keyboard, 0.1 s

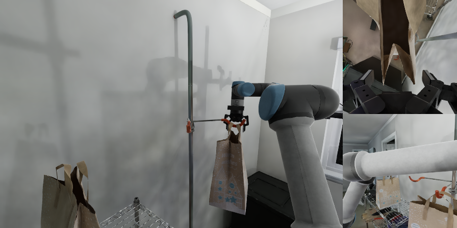R 402 279 1011, -4 100 -8, -89 0 45, 85. Camera 576, 0 17 99, 100 0 0

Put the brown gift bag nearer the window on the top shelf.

> f5 s1 x4
